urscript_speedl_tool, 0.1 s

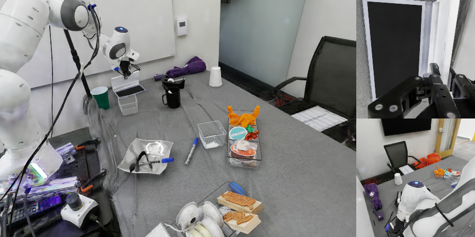R -387 529 1285, -22 92 34, -50 -40 77, 10. Camera 635, -4 57 82, 100 7 0

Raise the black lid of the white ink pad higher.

speedl(in_tool([0.002, -0.009, -0.007, 0.11, 0.01, -0.05]), a=5)
rq_move(255)
